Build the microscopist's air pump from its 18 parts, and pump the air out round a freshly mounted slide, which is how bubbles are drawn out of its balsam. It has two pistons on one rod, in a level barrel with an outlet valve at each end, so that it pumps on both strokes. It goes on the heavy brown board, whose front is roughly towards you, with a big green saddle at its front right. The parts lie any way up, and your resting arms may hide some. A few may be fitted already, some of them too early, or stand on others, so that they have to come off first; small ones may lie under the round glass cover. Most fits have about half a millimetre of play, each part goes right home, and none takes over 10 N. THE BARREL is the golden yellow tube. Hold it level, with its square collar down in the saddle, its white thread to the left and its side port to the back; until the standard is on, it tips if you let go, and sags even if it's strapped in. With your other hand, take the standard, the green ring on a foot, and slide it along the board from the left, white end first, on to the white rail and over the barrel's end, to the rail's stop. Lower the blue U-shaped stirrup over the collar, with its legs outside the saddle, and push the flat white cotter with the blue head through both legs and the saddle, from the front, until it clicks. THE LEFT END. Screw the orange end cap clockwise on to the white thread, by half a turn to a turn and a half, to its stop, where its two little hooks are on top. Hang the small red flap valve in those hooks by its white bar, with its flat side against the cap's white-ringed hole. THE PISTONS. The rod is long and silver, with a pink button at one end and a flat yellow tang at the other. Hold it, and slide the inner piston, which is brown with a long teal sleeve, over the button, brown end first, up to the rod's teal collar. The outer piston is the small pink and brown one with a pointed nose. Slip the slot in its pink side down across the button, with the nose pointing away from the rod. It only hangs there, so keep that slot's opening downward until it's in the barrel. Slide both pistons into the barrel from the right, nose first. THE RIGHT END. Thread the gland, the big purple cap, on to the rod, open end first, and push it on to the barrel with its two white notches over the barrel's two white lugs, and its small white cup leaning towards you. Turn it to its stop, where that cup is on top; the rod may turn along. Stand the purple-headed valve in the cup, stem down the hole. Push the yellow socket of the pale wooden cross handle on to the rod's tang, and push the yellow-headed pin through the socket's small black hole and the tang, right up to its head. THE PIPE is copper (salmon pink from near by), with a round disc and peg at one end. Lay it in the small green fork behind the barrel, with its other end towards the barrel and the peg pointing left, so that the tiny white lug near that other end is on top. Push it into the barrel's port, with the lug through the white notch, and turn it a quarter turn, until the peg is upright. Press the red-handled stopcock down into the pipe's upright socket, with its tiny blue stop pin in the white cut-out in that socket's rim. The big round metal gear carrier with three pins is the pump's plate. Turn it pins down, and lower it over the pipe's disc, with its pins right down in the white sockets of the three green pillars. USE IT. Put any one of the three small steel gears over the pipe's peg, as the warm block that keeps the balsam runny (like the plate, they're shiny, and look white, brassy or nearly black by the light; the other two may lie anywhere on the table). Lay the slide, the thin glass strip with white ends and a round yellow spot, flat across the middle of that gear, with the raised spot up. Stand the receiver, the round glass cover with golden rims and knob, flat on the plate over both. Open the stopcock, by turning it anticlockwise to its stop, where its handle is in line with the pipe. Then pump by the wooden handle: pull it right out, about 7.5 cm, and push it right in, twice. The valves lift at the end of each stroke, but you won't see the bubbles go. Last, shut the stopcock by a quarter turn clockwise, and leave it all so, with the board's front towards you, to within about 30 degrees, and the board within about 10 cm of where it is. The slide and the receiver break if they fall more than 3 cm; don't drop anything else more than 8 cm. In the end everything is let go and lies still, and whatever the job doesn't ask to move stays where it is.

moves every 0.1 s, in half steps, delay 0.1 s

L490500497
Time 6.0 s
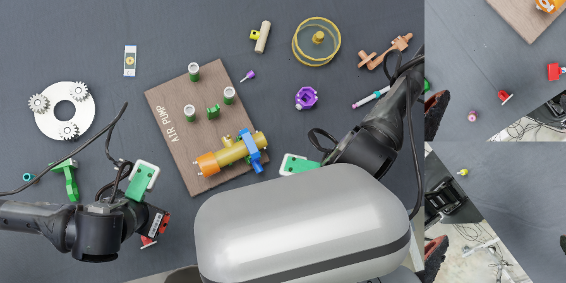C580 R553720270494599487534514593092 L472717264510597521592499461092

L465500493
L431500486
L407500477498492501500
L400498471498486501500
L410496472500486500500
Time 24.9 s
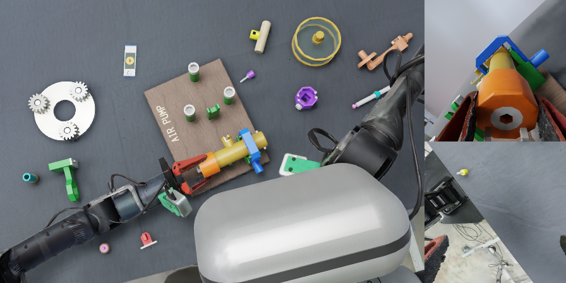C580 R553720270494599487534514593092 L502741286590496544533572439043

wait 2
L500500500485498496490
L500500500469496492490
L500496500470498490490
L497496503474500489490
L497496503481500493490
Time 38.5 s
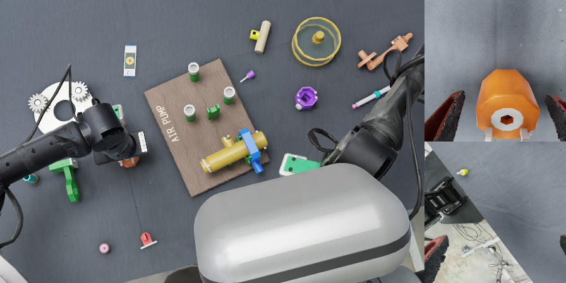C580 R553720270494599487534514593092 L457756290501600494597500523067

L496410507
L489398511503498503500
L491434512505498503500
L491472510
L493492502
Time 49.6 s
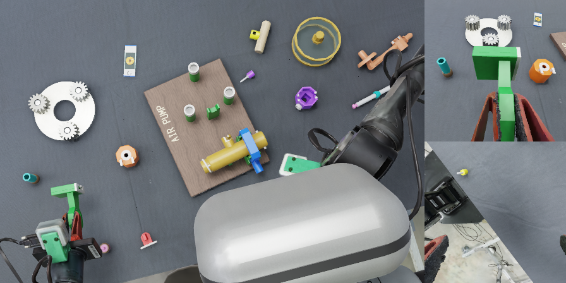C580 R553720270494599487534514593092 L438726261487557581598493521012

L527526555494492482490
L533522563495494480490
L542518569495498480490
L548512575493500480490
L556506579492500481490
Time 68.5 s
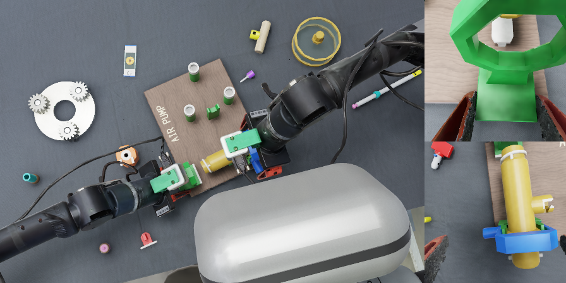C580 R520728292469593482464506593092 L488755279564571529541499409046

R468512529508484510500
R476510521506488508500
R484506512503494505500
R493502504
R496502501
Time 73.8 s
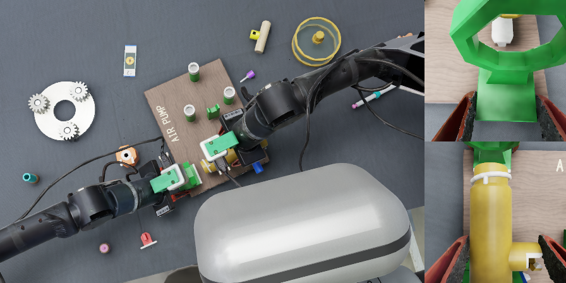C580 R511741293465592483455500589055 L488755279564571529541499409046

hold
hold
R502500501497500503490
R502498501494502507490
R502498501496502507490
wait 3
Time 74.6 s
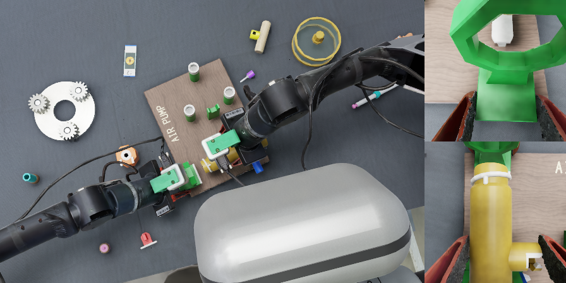C580 R511741293463591481455501590055 L488755279564571529541499409046

hold
hold
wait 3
L507500506
L519502513500496500490
L525504515
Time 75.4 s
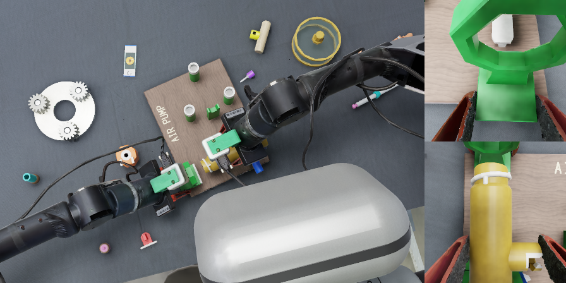C580 R511741293462591481456501590055 L489755280564571530543499410046

L519504507
L510502503
hold
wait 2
L504502501
L506502500
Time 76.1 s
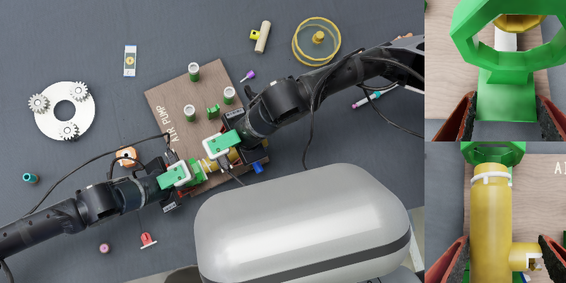C580 R511741293462591481456501590055 L491755281564571530543499410046

L507502496
L505502495
L505502497
L504500501
L505500503
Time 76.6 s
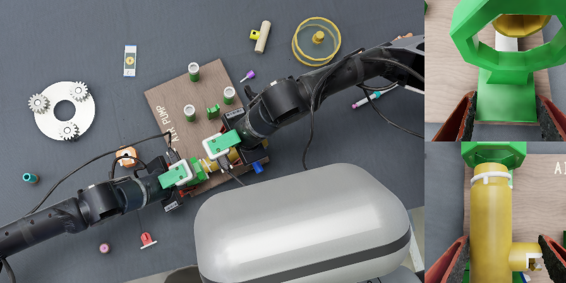C580 R511741293462591481456500590055 L492755282564571530543500410046

L503500505
L505500505
L505500505
L505500503
L505500503
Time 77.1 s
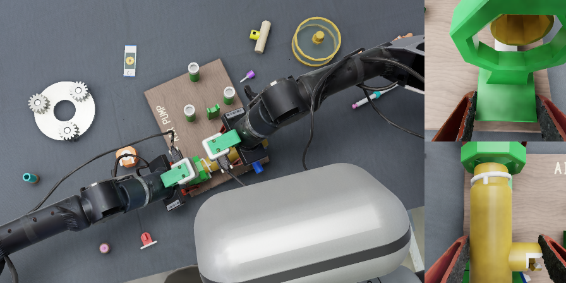C580 R511741293462591481456500590055 L493755282564571530543499410046

L507500504
L507500504
L507502504
L507502504
L505502503
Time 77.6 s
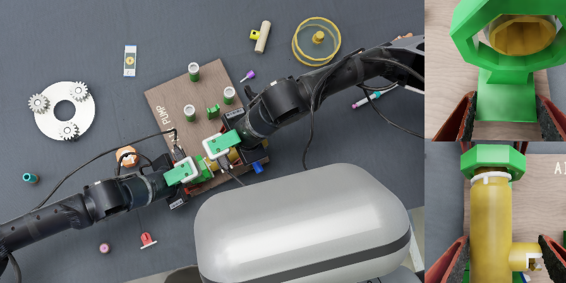C580 R511741293462591481456500590055 L495755283564571529543499410046

L505500503502500501490
L505500503
L505500503
L503500503
hold
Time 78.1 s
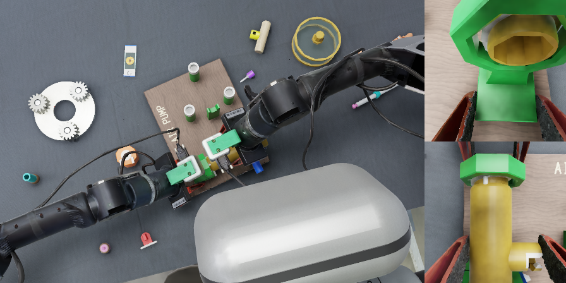C580 R511741293462591481456500590055 L496755283564571530543500410046

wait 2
L505498503
L511496505
L517494507501500496490
L523494508
L527496509
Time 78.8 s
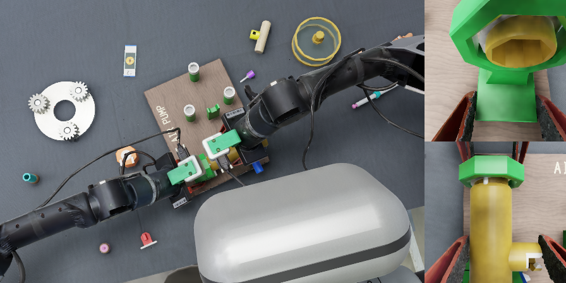C580 R511741293462591481456500590055 L496755283563571530543500410046

L532496511
L500500500500500500490
L500500500
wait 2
L505496505
L507496506
L509494504
L511494505
L513496506
L515496506501502496490
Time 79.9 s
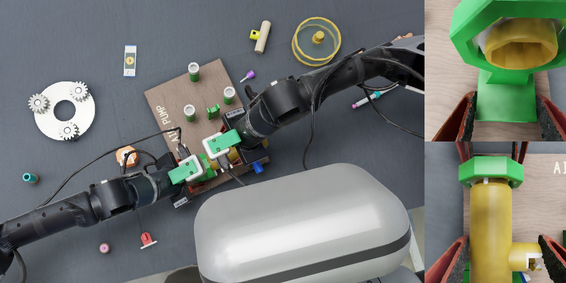C580 R511741293462591481456500590055 L496755283563572530544499410046

L517494507
L521494508
L523494508503502495490
L500500500500500500490
hold
hold
hold
L501500498
L499500496
L496500493
L495500495
L497500497
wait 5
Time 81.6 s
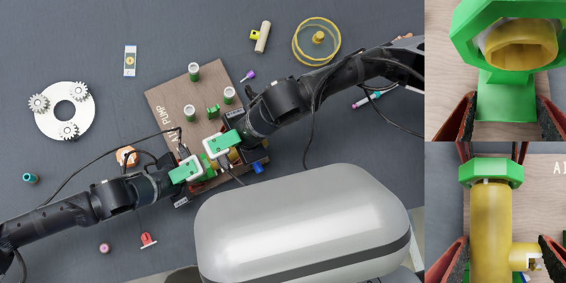C580 R511741293462590481456500590055 L496755284563572530543500410046

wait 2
L503498503
L511498507501500498490
L514498508
L518496509501500496490
L524494511
L530496512
L535496516
L500500500500500500490
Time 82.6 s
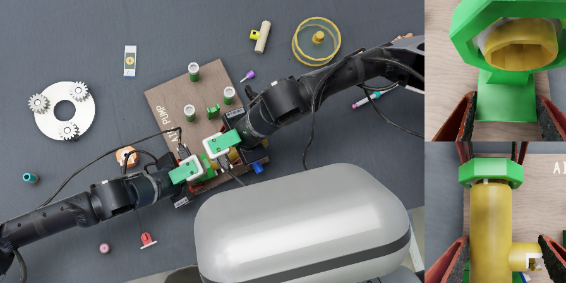C580 R511741293462590481456500590055 L497755284562572530544499410046

hold
hold
L506498502
L509498504
L509496506
L509496506
L511496507
L513496507501500496490
L514494508
L518494509
L520494509503502497490
L500500500500500500490
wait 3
L501500498
L499500496
L498500493
L497502495
L497500497
hold
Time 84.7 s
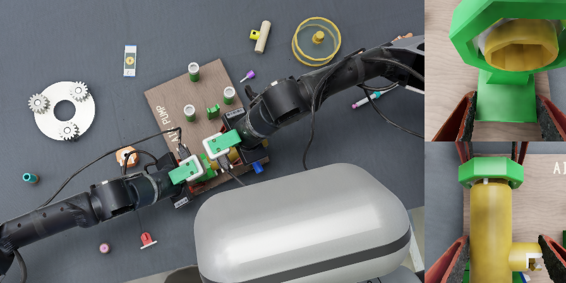C580 R511741293462590481456500590055 L496755283563572530544500410046

hold
L497500497
L497500497
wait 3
L503498503
L512496509501502498490
L518496511
L522494512
L526494513501502496490
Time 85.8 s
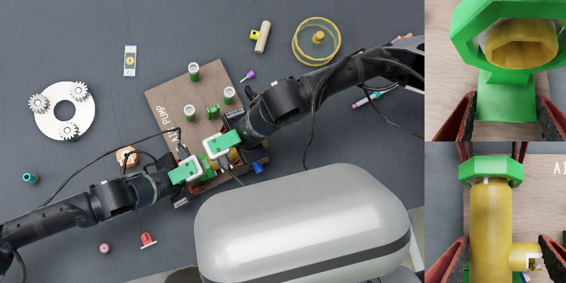C580 R511741293462591481456500590055 L496755283562572530544499410046

L529494514
L533494517
L500500500500500500490
hold
hold
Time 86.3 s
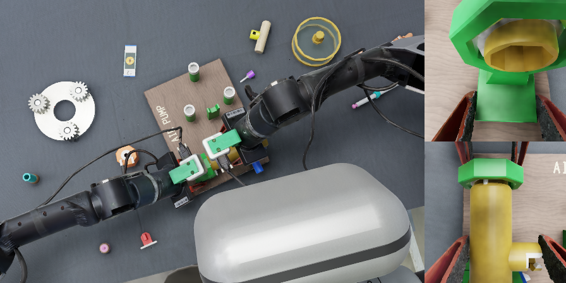C580 R511741293462591481456500590055 L497755284562572530544499410046

L503500503
L505500503
L505500503
L505500503
L507498504
L509496506
L511496507501500498490
L513496507
L514494508503500497490
L518494509
L500500500500500500490
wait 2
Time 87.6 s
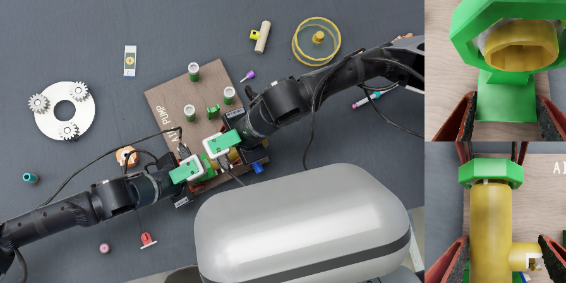C580 R511741293462590481456500590055 L497755284562572530544499410046

hold
L501500498
L499500496
L498500493
L498500493
L499498496
L499498496
L499500496
L499500496
L499498496
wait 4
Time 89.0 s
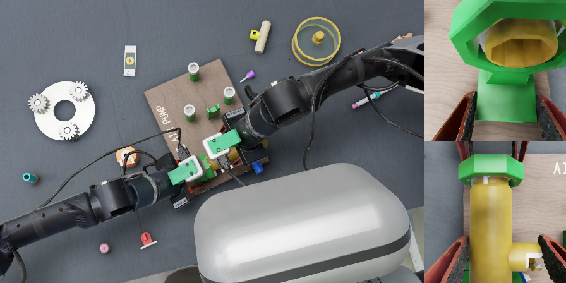C580 R511741293462590481456500590055 L496755283562572530544500410046

L504502501
L505504503
L503504505
L503504505
L501504504
L501504504
L501502504
L501502504
L499502504
hold
L505498505
L510496511
L514496510501502498490
L520496509
L526496511
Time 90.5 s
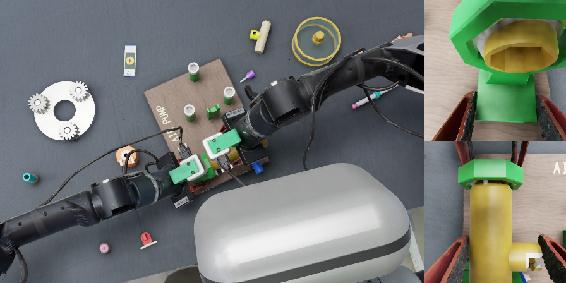C580 R511741293462590481456500590055 L497755284562572529543499410046

L527498513
L522498510
L518498509
L516498508
L516498508
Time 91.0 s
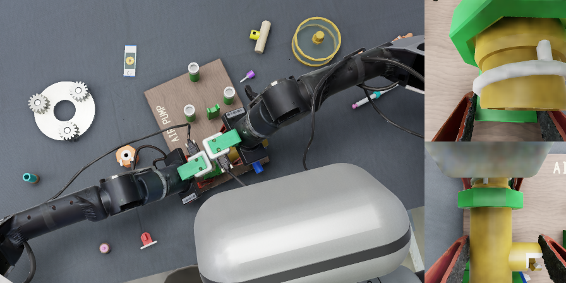C580 R511741293462590481456500590055 L501755286563572530543499410046

L515498506
L511498505
L510496503
L512496503
L511494505
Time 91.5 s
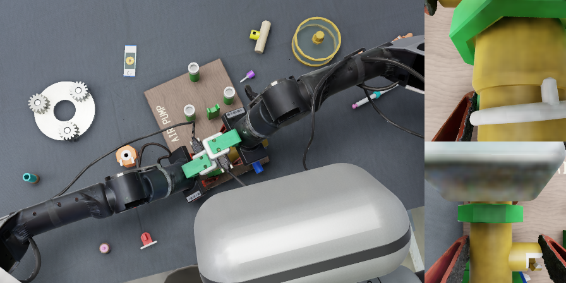C580 R511741293462590481456500590055 L504755287563572530543499410046

L509494504
L511494505502502499490
L515492504
L517490505503502497490
L519490505
L523488506503502495490
L525488509503502495490
L527488507504502493490
L527486507504504493490
L527486507504504493490
L527486507504502493490
L527486507504502493490
L527486507504502493490
L527486507504502493490
L527486507504504493490
L527486507504504493490
R500500500500500500521 L527486507504502493490
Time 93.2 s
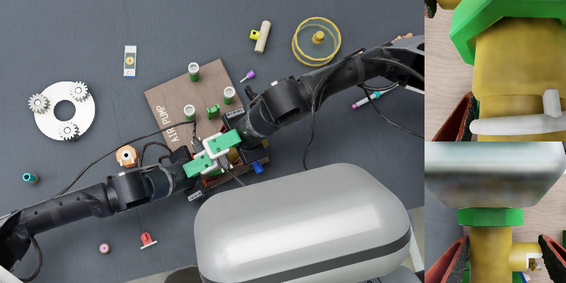C580 R511741293462590481456500590055 L504755287563572529543499410046

R500500500500500500521 L527486507504502493490
R500500500500500500517 L527486507504504493490
R499496504 L527486507504502493490
R499496504 L527486507504502493490
R497496503 L527486507504502493490
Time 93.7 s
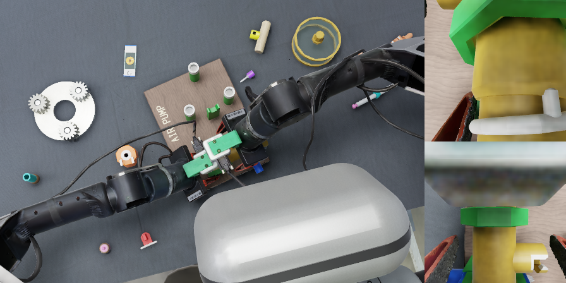C580 R511741293462591481456501590074 L504755287563572529543499410046

L527486507504504493490
R508470508 L527486507504504493490
R519444513 L527486507504502493490
R520418518 L527486507504502493490
R516410517503502503500 L527486507503502495490
R507440512 L527486507503502495490
R502476507 L527486507504504493490
